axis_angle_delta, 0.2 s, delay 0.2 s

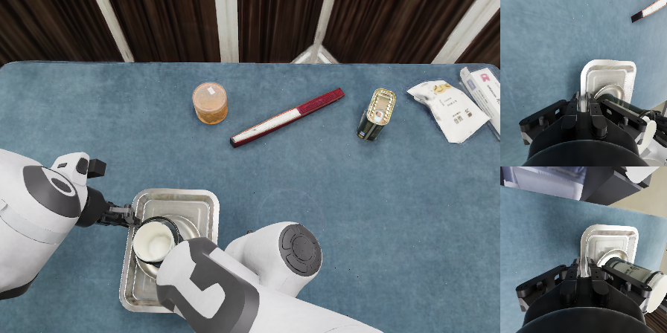R 301 69 68, -3 42 -91, -6 91 42, 13. L 390 264 66, 1 -42 -91, 5 -90 42, 14. Camera 227 -5 848, 37 3 -93, 8 -100 1

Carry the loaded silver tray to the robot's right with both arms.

right position: 1.3 -10.8 0.1; rotation: 0.91 0.06 0.41 0.4; gripper: 0.0
left position: 1.4 -10.9 0.0; rotation: 0.15 -0.66 0.74 0.2; gripper: 0.0
